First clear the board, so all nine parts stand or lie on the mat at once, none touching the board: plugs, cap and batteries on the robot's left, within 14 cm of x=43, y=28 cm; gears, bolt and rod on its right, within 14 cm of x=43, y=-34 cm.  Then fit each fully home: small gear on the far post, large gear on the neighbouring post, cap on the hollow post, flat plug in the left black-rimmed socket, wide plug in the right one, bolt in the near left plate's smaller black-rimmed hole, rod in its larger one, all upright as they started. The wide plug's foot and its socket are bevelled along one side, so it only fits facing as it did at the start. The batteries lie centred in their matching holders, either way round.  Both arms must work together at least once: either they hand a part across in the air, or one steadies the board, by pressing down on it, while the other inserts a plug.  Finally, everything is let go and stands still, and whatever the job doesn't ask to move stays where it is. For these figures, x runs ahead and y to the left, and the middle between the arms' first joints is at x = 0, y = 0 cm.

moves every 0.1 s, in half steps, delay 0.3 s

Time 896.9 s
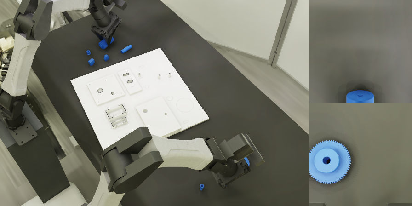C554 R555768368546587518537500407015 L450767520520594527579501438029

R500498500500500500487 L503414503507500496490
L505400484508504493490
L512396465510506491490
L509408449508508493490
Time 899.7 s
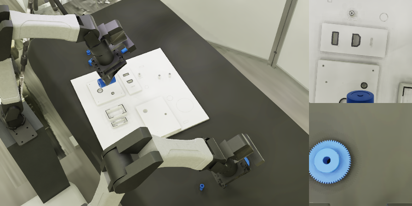C554 R555768368546587518537500407013 L456749454524596514552500414029

L485502440499500503490
L481504447499500503490
L481504447
L481504452501502502490
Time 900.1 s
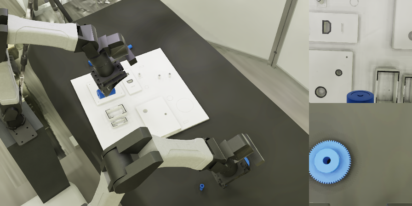C554 R555768368546587518537500407013 L457749442524596512546500411029

L482502462
L480502471501500502490
L480502483
L480506490
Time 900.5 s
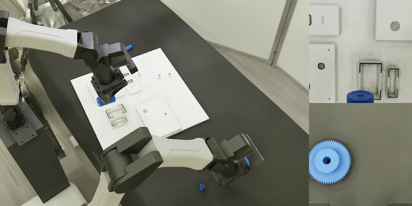C554 R555768368546587518537500407013 L457749434523597511544499410029

L480512490
L481516487
L483518486
L488518487
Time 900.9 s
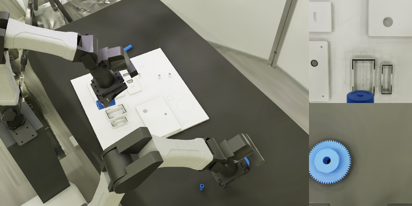C554 R555768368546587518537500407013 L457750431523597510543499410029

L484514490
L484510495
L484508497
L487508498
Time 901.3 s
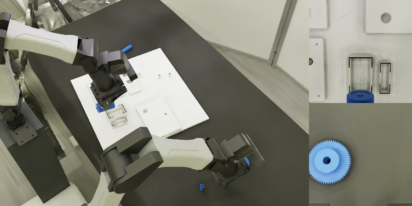C554 R555768368546587518537500407013 L457752429522597510543500410029

L487508498
L485508498
L487504498
L495498497
L499494498
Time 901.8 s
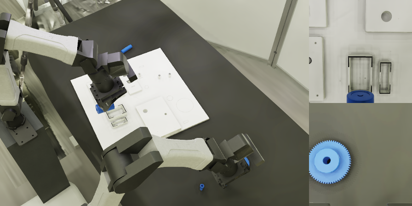C554 R555768368546587518537500407013 L456753429522597510543500410029

hold
hold
hold
hold
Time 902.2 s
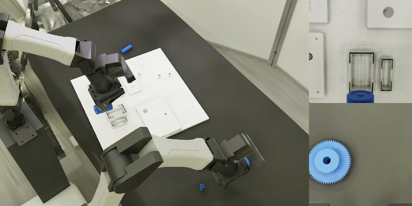C554 R555768368546587518537500407013 L455753429522597511544500410029

L513502507
L528500514
L544502520
L555502522
L552502526
L540510521
L531514518
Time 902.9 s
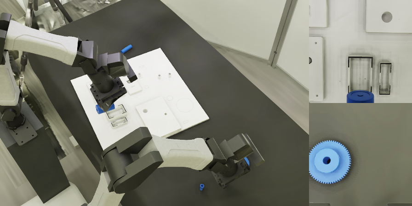C554 R555768368546587518537500407013 L458753429523597511544500410029

L525518513
L524518511
L521518508
L518520509
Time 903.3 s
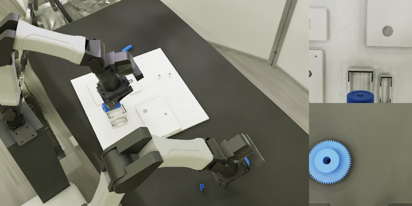C554 R555768368546587518537500407013 L462754432523597512544500410029

L513524508
L509524508497502505490
L502524506498502507490
L500522506497502509490
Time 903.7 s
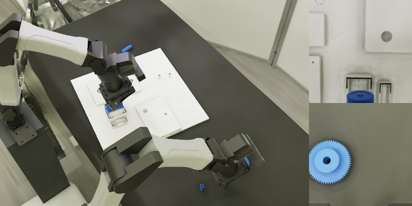C554 R555768368546587518537500407013 L464755432524596512544500410029

L500520506498502507490
L502518506498502507490
L502516506498502507490
L502512506
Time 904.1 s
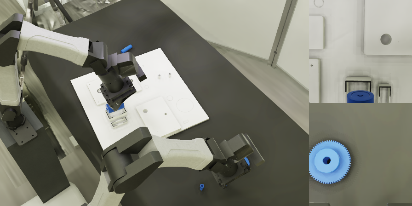C554 R555768368546587518537500407013 L465756432524596512544500410029

L505504503
L506496500
L508494498
L506494498
